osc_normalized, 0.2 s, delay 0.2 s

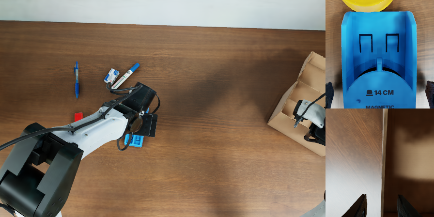R 315 -432 82, 8 11 -99, 85 -53 1, 31. L 354 80 13, 31 -4 -95, -12 -99 0, 88. Camera 58 6 811, 40 -1 -91, 3 -100 2

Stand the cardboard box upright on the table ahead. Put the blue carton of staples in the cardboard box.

[0.000, 0.000, 0.000, 0.000, 0.000, 0.000, 0.38, 0.069, -0.034, 0.087, -0.026, -0.069, -0.008, -0.80]
